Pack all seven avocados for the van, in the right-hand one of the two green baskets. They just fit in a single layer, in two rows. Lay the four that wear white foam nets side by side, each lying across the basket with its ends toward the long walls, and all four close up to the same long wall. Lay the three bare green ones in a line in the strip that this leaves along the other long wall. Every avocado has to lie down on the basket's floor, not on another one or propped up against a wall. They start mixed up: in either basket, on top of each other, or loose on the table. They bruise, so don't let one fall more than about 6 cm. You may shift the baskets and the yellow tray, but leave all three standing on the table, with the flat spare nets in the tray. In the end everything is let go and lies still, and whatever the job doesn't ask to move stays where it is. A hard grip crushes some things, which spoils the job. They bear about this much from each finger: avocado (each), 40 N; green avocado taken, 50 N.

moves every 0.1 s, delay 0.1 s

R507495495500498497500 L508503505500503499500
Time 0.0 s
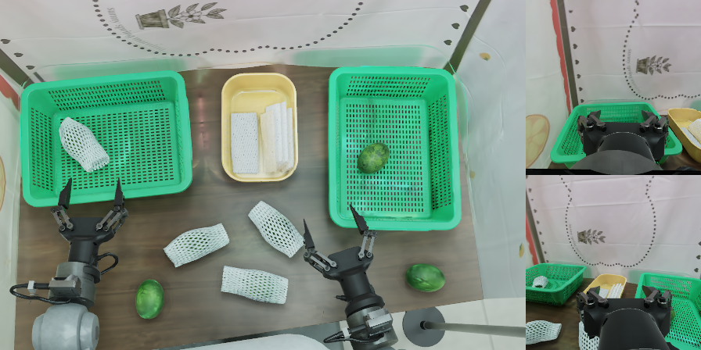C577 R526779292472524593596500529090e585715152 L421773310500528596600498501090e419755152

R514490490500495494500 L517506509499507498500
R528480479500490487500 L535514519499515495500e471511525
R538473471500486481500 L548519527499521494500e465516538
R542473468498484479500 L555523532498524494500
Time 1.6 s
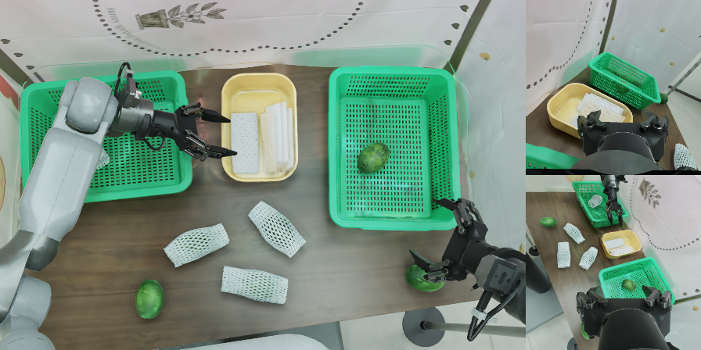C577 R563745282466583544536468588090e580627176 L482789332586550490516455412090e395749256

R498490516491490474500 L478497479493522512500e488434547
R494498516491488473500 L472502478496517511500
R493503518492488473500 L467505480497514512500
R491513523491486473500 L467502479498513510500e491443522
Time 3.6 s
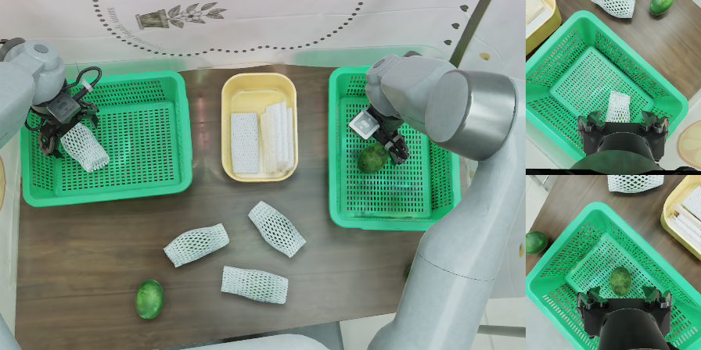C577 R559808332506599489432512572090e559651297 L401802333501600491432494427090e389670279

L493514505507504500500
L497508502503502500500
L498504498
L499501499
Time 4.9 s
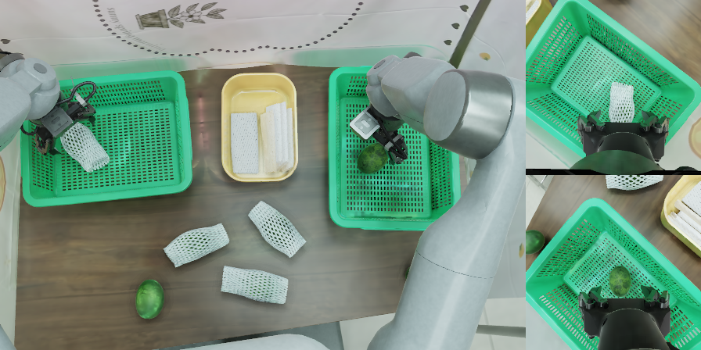C577 R559811333505599489433512573084e559654298 L398807335502600500428502431090e386671278

R504527497
R503524496
R502517498
R502511498
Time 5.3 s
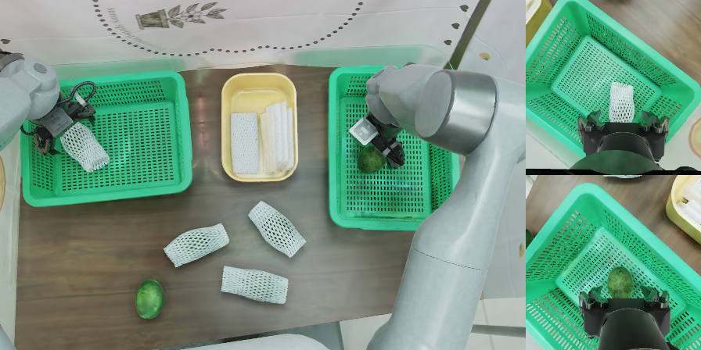C577 R561820332505599489434511574084e559661301 L398807335502600500428501431090e386671278

R501505499
hold
hold
hold
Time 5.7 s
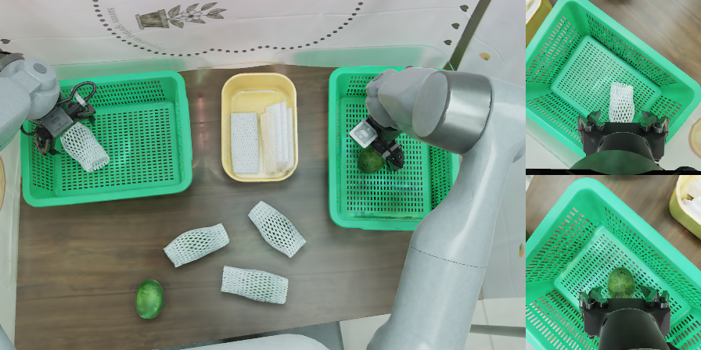C577 R561822332505599489434512574084e559663302 L398807335502600500428501431090e386671278

R500500500500500499463
R500499500500500499463
R499499500500500500473
R499499500500500500490
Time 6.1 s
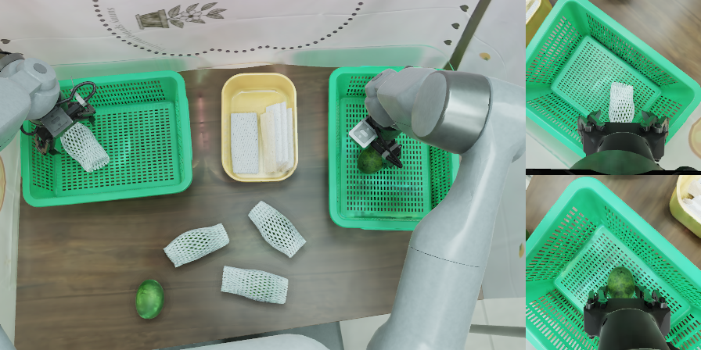C577 R561822332506599489434512574057e558663302 L398807335502600500428501431090e386671278

R500499500500500500490
R500499500500501500490
R500491500
R500484500
R502469504499498500490
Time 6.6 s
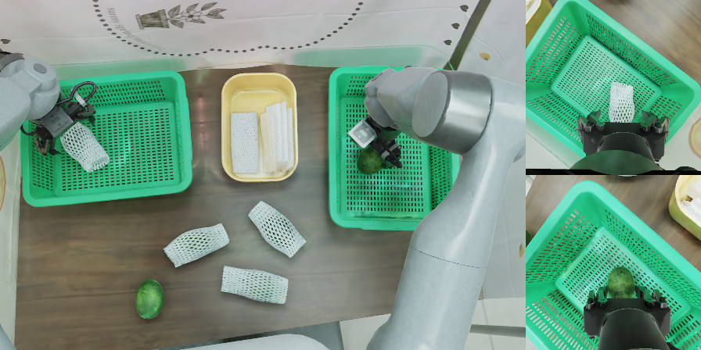C577 R561820332506599489434512574057e558662301 L398807335502600500428501431090e386671278

R504458505497495501490
R514460517495487501490
R522468524492480501490
R537475536494474496490
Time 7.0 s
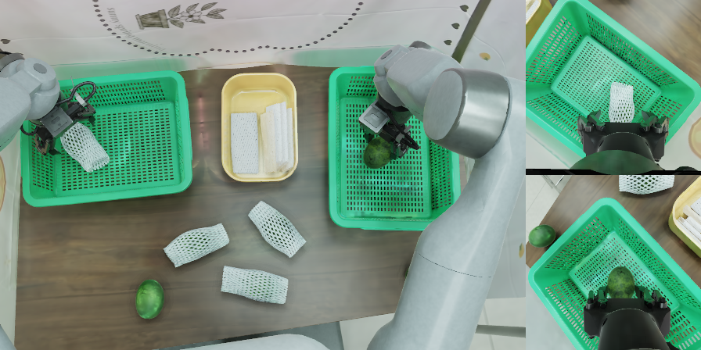C577 R563807334505598481424516563057e559654298 L398807335502600500428501431090e386671278

R545479544496469492490
R542490542499469490490
R537499540503472489490
R527507528504477491490
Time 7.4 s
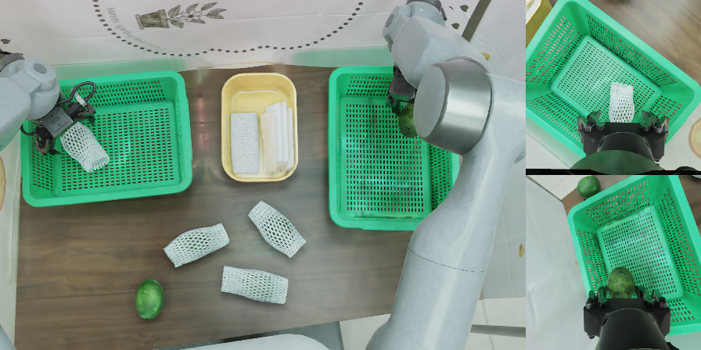C577 R579800350524596483407528525057e556657300 L398807335502600500428501431090e386671278

R520511523504481493490
R511514513502488495490
R505516505501494498490
R502510502
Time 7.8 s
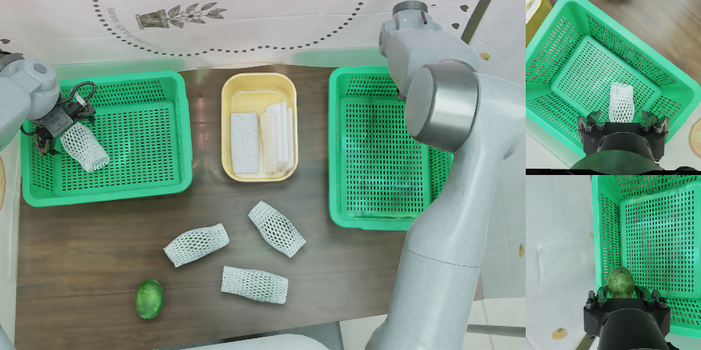C577 R585804358535593494407536505057e555661302 L398807335502600500428501431090e386671278

R502503501
hold
hold
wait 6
R500507501
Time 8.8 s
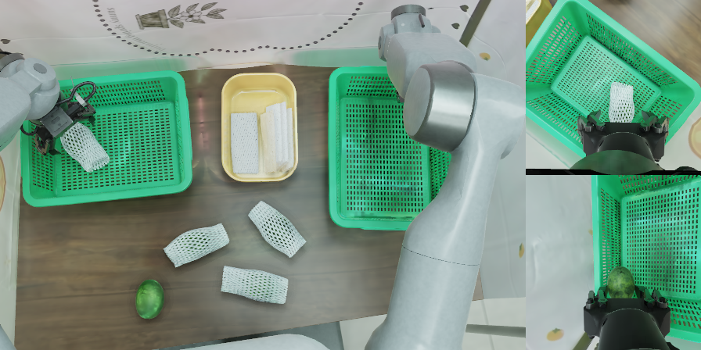C577 R585805359535593495407536504057e555663302 L398807335502600500428501431090e386671278

R499513501
R498524501
R498531501
R498531500
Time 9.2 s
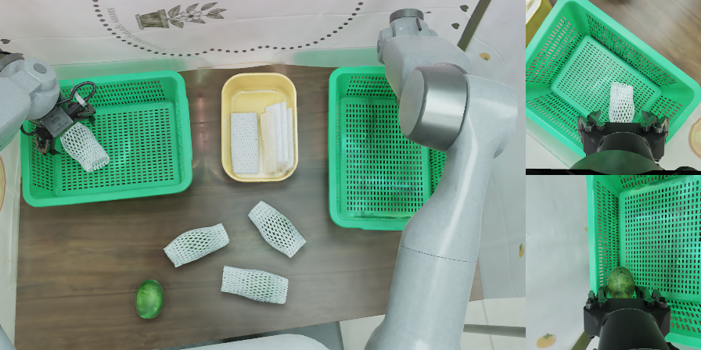C577 R585811360535593496407536504057e554668304 L398807335502600500428501431090e386671278

R498528498
R498519499
R498512499
R498505501
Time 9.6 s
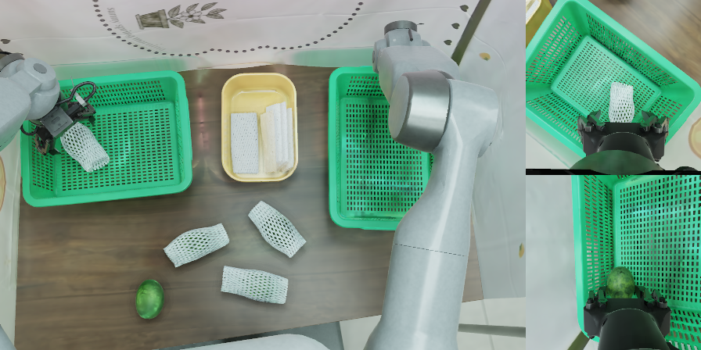C577 R586821359536593495407536504057e553676306 L398807335502600500428501431090e386671278

R497502501
R497501501
R498500500
hold
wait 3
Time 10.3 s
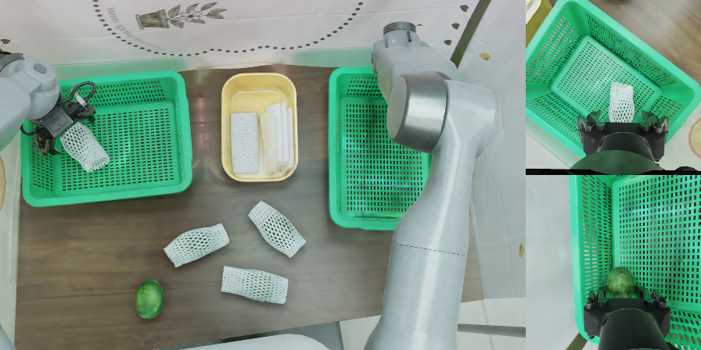C577 R585822359536593495407536504057e553677306 L398807335502600500428501431090e386671278

hold
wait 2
R500500501500501500514
R500500501500501500507
R497491501
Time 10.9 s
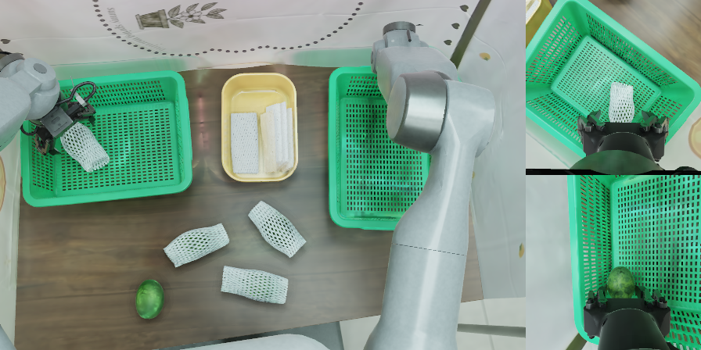C577 R585822360535593495407535504062e552676306 L398807335502600500428501431090e386671278

R493483499
R487470499503500501500
R484462497505500502500
R484468489511500505500
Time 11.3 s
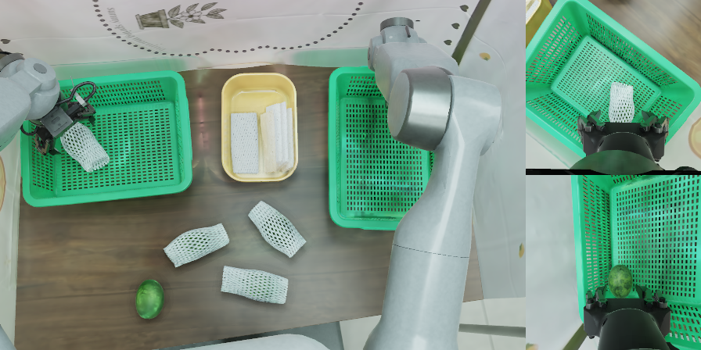C577 R582816360535594497407535505064e552671305 L398807335502600500428501431090e386671278

R485477484517500508500
R487486470518501509500
R487489467518502509500
R484491465517501509500
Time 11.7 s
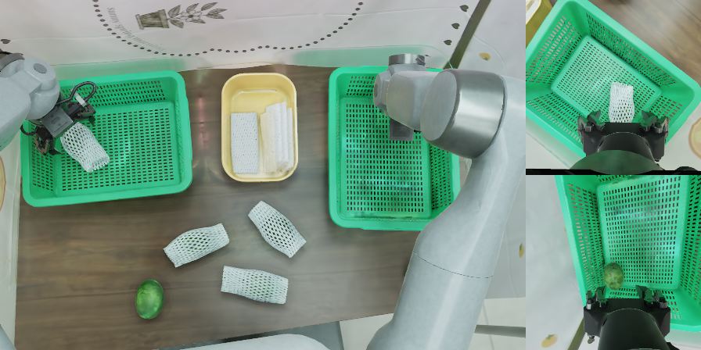C577 R575804355525594523403523512064e559652297 L398807335502600500428501431090e386671278

R483492465517501508500
R479492462516501506500
R475493458515501504500
R468492456510501502500
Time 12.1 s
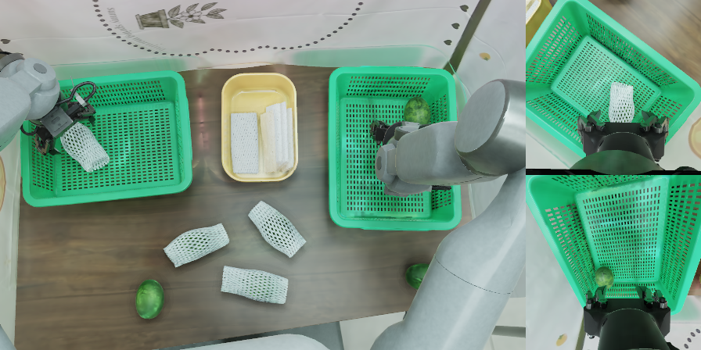C577 R567799344517586549402510517064e567648292 L398807335502600500428501431090e386671278

R463494453506500500500
R458492460502498498500
R458495461498501500500
R450494461492497496500e503518507
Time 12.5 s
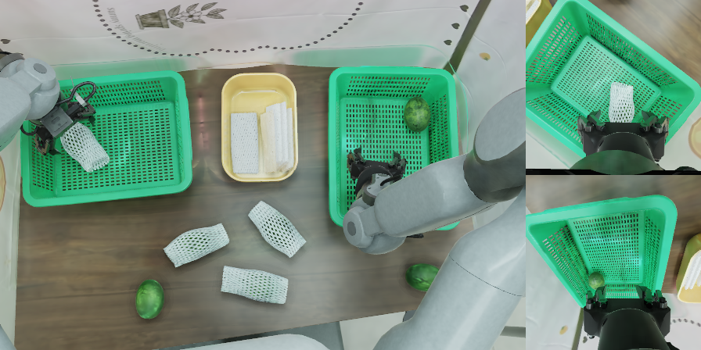C577 R554794328519580556402512517064e574653292 L398807335502600500428501431090e386671278

R442494457487494493500e475510517
R435498458481488491500
R434503460477483490500
R440507468476480491500
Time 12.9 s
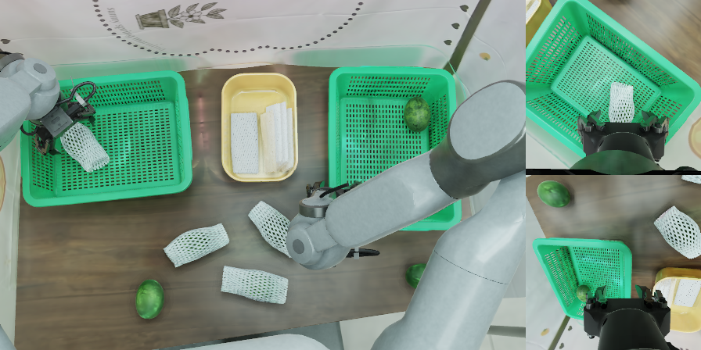C577 R536793313524587542403524506064e569657296 L398807335502600500428501431090e386671278

R444511472475479493500
R451516475477475497500e464502509
R454519476478472501500e470504507
R468520479484473504500
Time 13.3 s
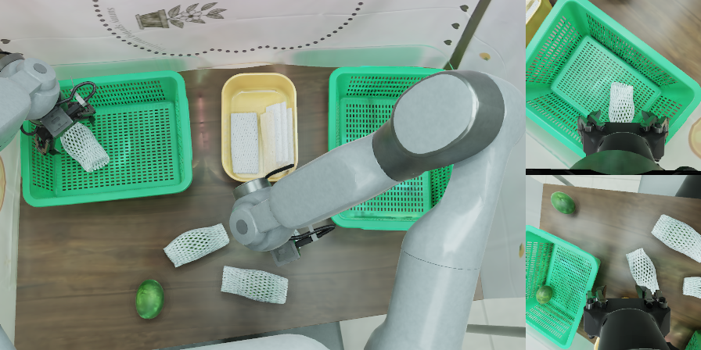C577 R511799299523596514412527460064e552657301 L398807335502600500428501431090e386671278

R474521485490475508500
R489520487494485505500
R499518492496494502500
R501511497498498501500
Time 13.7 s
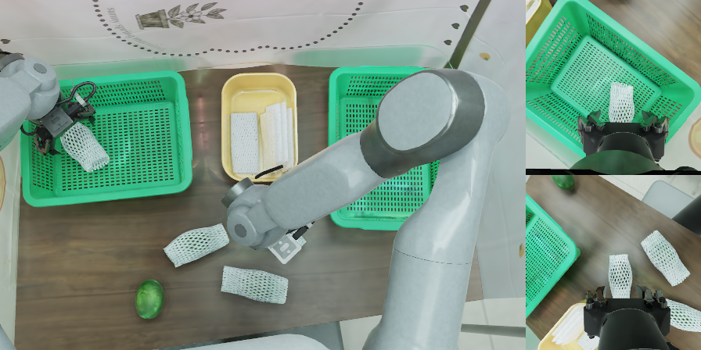C577 R501806294512599507427513433064e550660303 L398807335502600500428501431090e386671278

R502504499e506507501
R502501500
hold
hold
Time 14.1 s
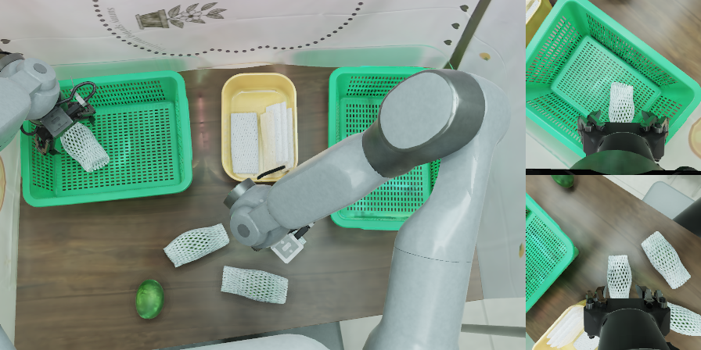C577 R501808293511599506428512432064e551663303 L398807335502600500428501431090e386671278

hold
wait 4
R501506501500499500525
R501513502500497500525
R503523502500497500519
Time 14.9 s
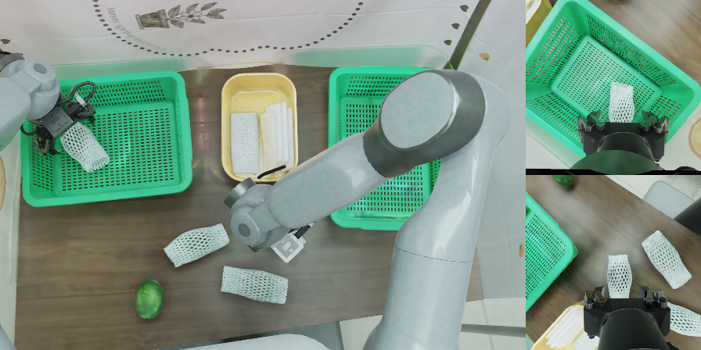C577 R501809294511599506428512431078e551664304 L398807335502600500428501431090e386671278

R505529501499497500505
R505529500
R504526500
R502519500
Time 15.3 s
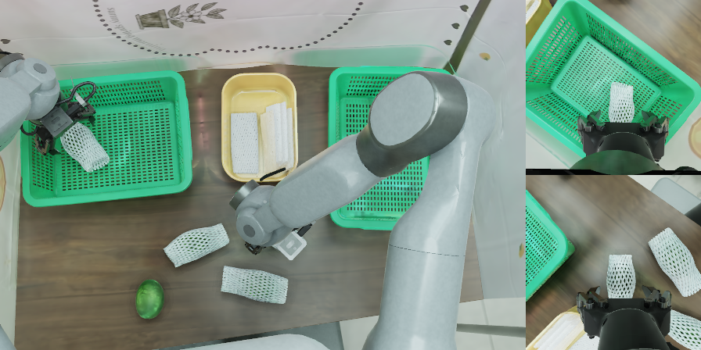C577 R502819295510599506430511429089e549671305 L398807335502600500428501431090e386671278

R502513499
R501506499e505509501
R501502499e506506500
hold
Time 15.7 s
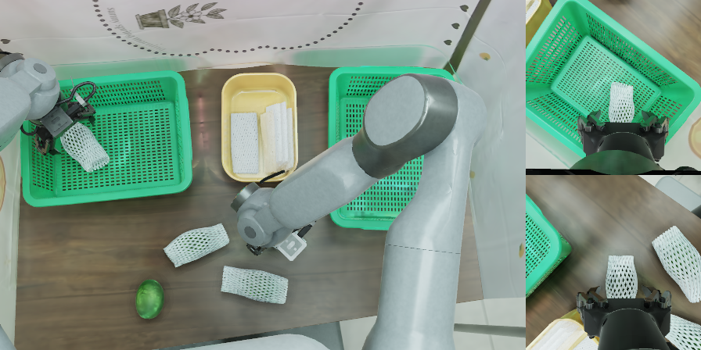C577 R503824295511599506431512429089e549676306 L398807335502600500428501431090e386671278

hold
hold
hold
R500500500500500500460
R500500500500500500460
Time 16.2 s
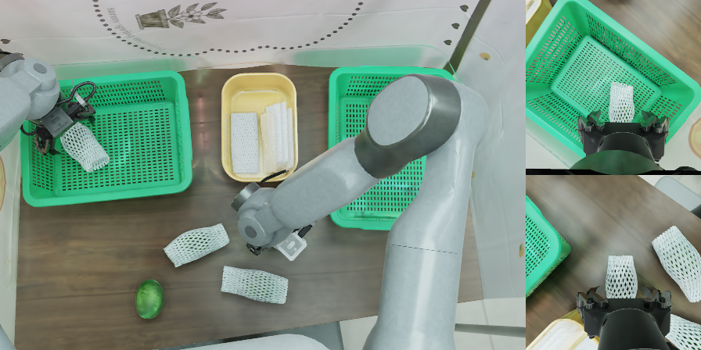C577 R503824295511599506430512429084e550676306 L398807335502600500428501431090e386671278

R500499500500500500467
R500499500500500500486
R500499500500500500486e508505500
R500499500500500500486e509506499
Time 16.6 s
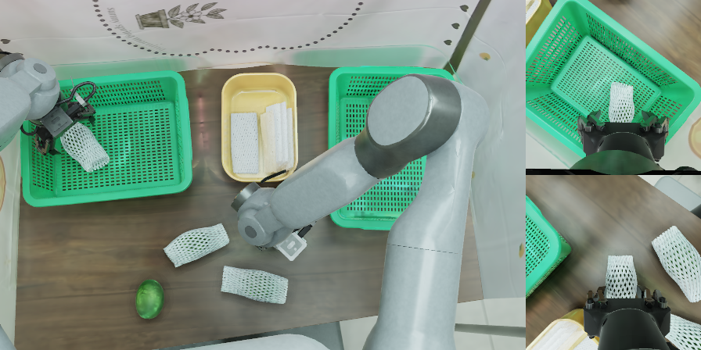C577 R503824295511599506431512429061e550676306 L398807335502600500428501431090e386671278

R499492498
R500483499
R501464508501498501490
R502450516502496501490
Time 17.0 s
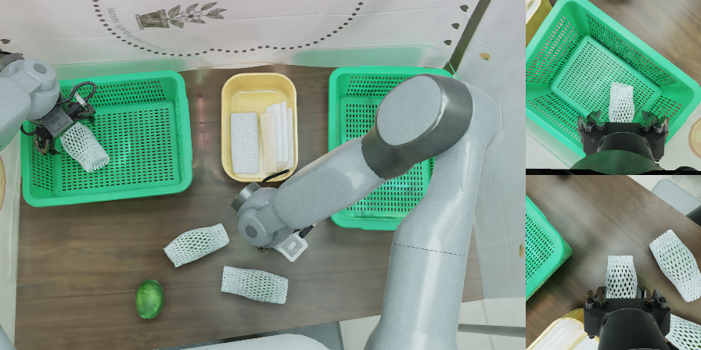C577 R503821294511599505430511429061e552675306 L398807335502600500428501431090e386671278

R507446535503492502490e519442479
R513448548504488502490e521441473
R527455561507488500490
R532463562508490499490
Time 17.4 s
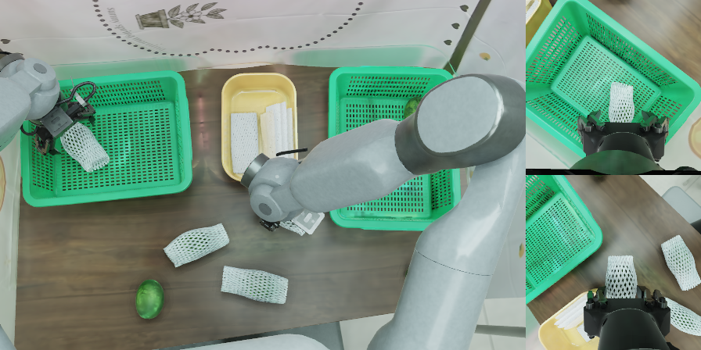C577 R507800305508599508442511419061e560654298 L398807335502600500428501431090e386671278

R541474560508492498490e509464476
R546481558507492497490e496465480
R557487556507492494490
R557492554507493496490
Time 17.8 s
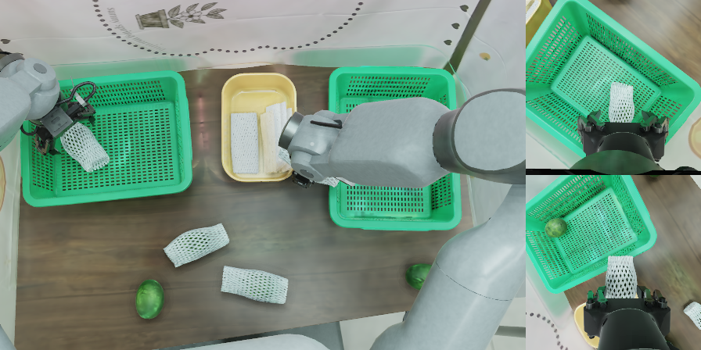C577 R522792326508598517455519413061e565642289 L398807335502600500428501431090e386671278

R557499548505492498490e502492493
R559502548504492498490e497494497
R559509550503487496490
R553516552502483497490
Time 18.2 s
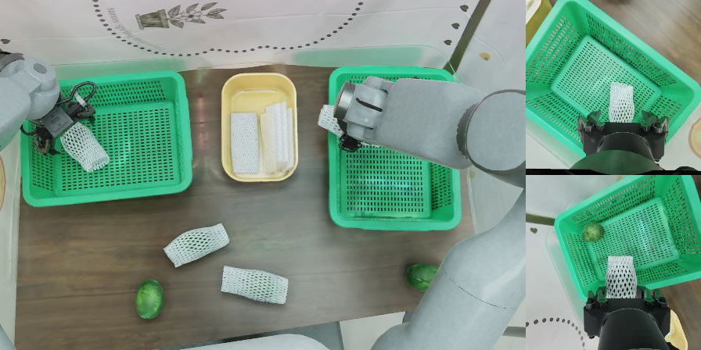C577 R540791342507597523466524409061e567639287 L398807335502600500428501431090e386671278

R539528543499482497490
R527535536498483497490e484535527
R512531522499489498490e483528522
R509523512500495497490
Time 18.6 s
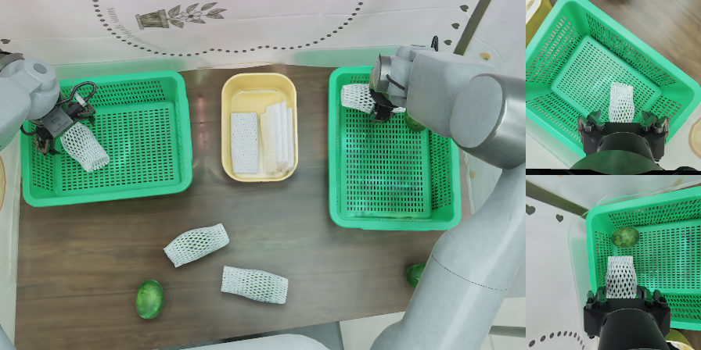C577 R554802359503597524493524403061e565649294 L398807335502600500428501431090e386671278

R502512505
R501504503
R499500503
R499500503
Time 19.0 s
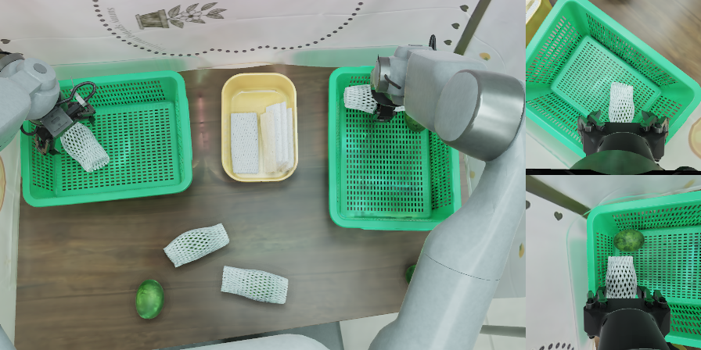C577 R555806360504597523496523403061e562654297 L398807335502600500428501431090e386671278

R499500503
R499500503
R500500502
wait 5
R501507501 L499501500
R502513501500501500490 L498503500
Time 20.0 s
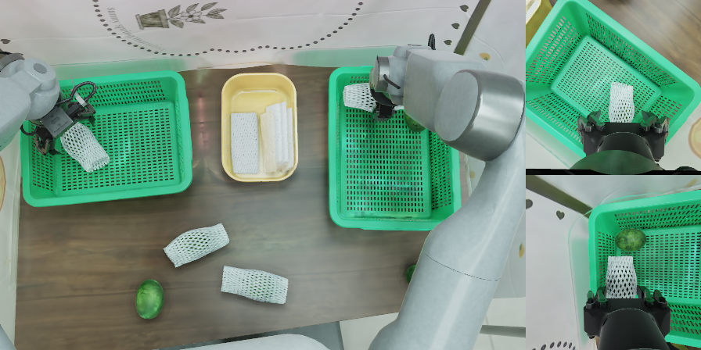C577 R555806361504597524496524403061e562655297 L398807335502600500428501431090e386671278

R503523499500502500490 L497508501500501500500
R503529499499503500490 L496512501
R502530498 L497520501
R500528498 L498525501500501500500
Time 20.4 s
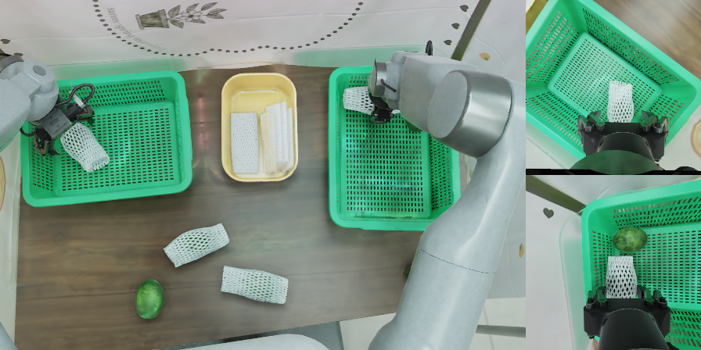C577 R556813362505597524494524403061e562660300 L397810335502600501428502431090e386673278

R499519498e491515507 L500525500
R499513498e491509505 L500522500
R500505500 L501515501
L501510500
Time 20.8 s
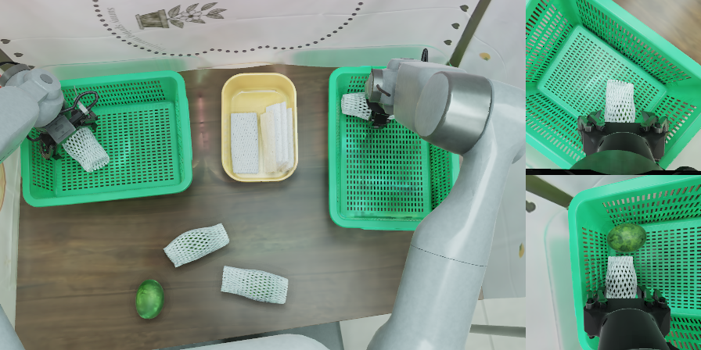C577 R556821361505597523493524403061e560667302 L396820335502600500427502431090e387680280

L501504501e498506499
L501501501e497504499
L502500501
hold
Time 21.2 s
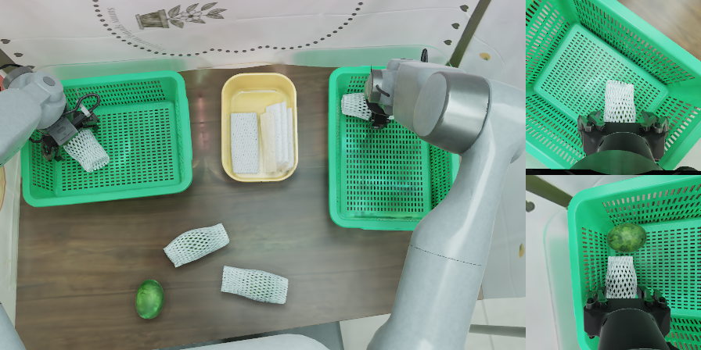C577 R556822361505597523493524403061e559667302 L396821335502600500427501432090e387683280

hold
hold
R500500500500500500514 L501500501500501500460
R500500500500500500507 L501500501500501500460
R500491498 L501499500500500500467
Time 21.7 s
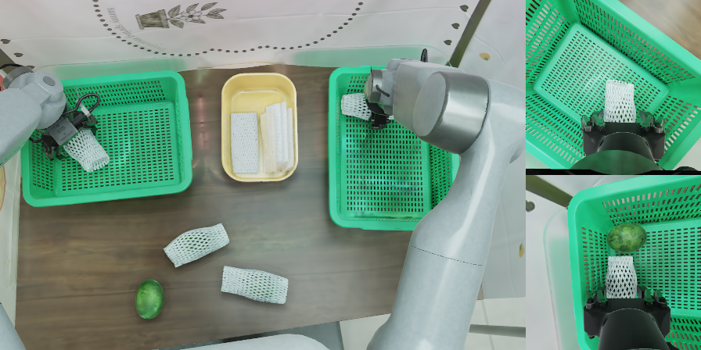C577 R556822361505597523493524403062e559667302 L396821336501600500427501432080e387683280

R500482495 L501499500500500500484
R501466488 L501499500500500500484
R503456481 L501499500500500500484
R508459463497501498500e497452480 L503491503
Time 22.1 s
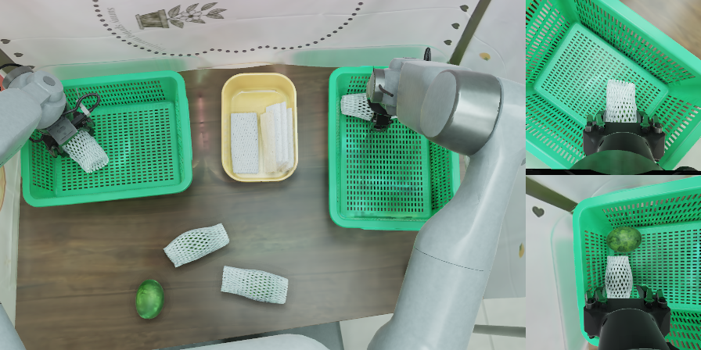C577 R556815359505597523494524403068e560661300 L396821336501600501427501432064e387683280

R512467447495502497500e493455479 L506483506
R515475435493502496500 L518469510499501502490
R515479432492502496500 L528461509498503505490
R516482431492502496500 L548462502497505509490
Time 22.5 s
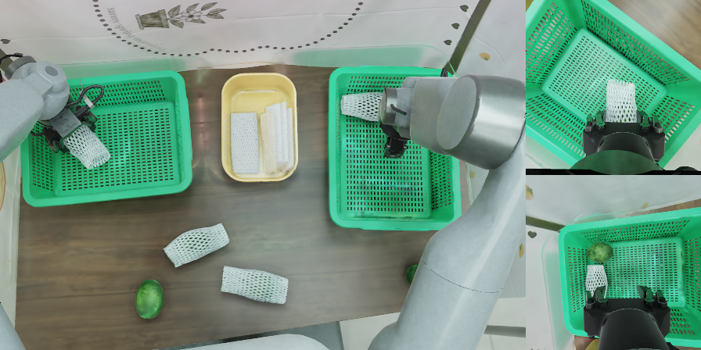C577 R561802337509598516492517402068e559642291 L400813337499600498427498432064e390678281

R515484430493502497500 L559467492495506512490e533484513
R516484430493502497500e492475482 L568472482495507509490e526490510
R515485429493503496500e490477483 L567473479497506504490
R516487430493503496500 L563472473500504499490
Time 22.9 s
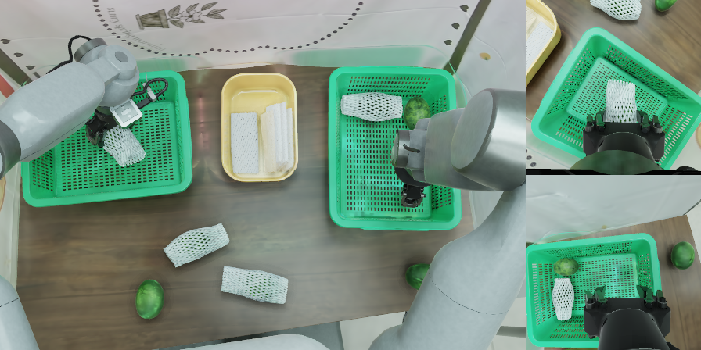C577 R567796310514599506489507401068e559633284 L423800333485599493423484438064e400670285

R515491428492503497500 L562472470502503494490
R518504430491503497500 L559477465503503491490e482493491
R518517432491503498500 L560482463504502490490e477503492
R516531443491503500500 L563494458503502490490
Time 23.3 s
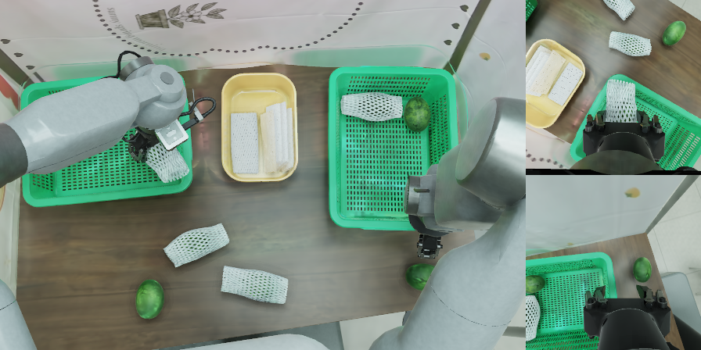C577 R574795284519598495486498401068e559630282 L447790322492600498420492440064e401665284

R513538453491503501500 L565502458502503492490
R508532472494502501500 L561511457501503494490
R504524484496501501500 L560516459501503495490e516533513
R500512494 L558521458502503496490e517543514
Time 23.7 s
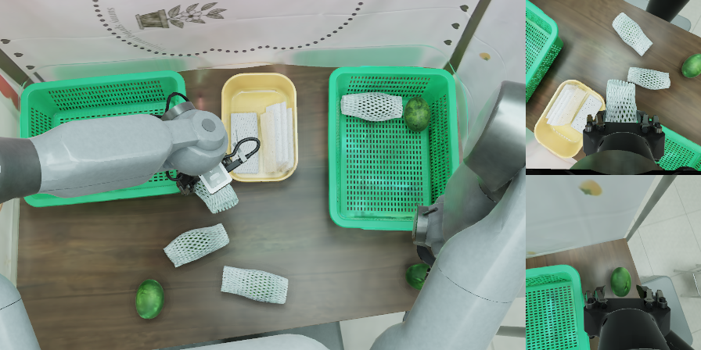C577 R579807270519597486483489402068e565642289 L471792307502600502419503442064e404669286

R500505497 L559523456503502495490
R499501499 L552524460503502495490
L543525466503501495490e521541507
L525521480502500497490e509538503
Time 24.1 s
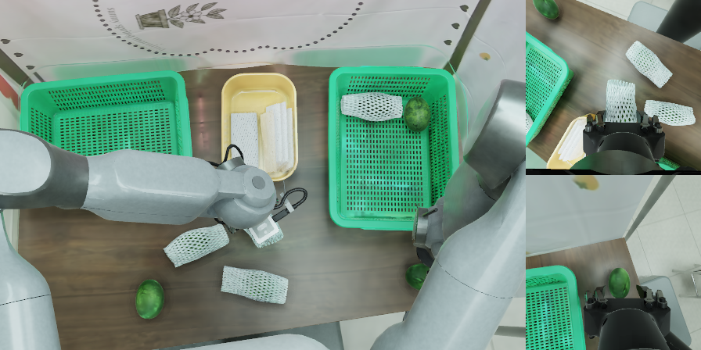C577 R579809269518597485483488402068e566644290 L491800293508600506418510444064e412682291

L514517486500500498490
L505509497
L502504500
L499501502
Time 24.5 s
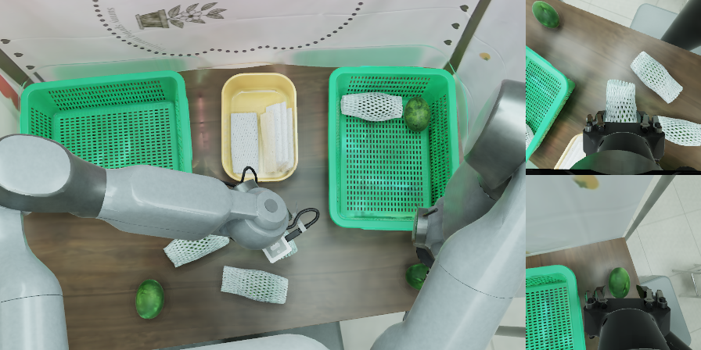C577 R579809269518597485483488402068e566644290 L498807287511599508418513445064e415693291

hold
hold
R500506500500500499516 L499507502
R501512500500499499516 L498513502
R502521498500499500512 L498522501
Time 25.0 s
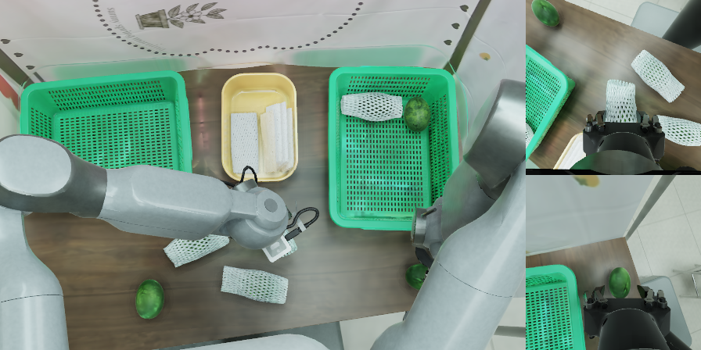C577 R579810269519597485483488402071e566645291 L498807287511599508418514444064e415693291

R503527496499499500500 L499528501e496533495
R503527494 L499529500e494537493
R502524495 L499526497
R502516496 L500516500
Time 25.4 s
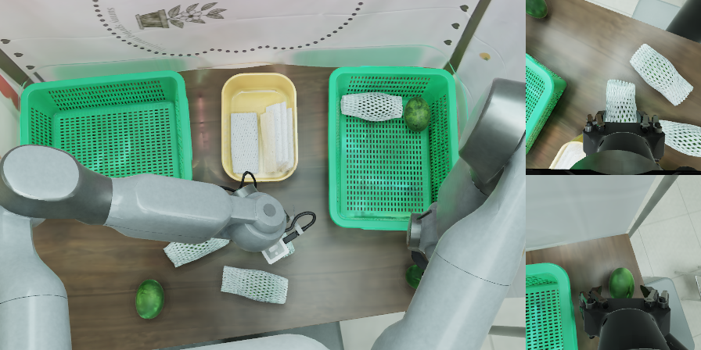C577 R580820268519597485485488402083e569656295 L497819287511599508418513445064e415704290

R501511497 L499510501
R501505499 L500505500e495514495
R501502499 L500502500e494513496
hold
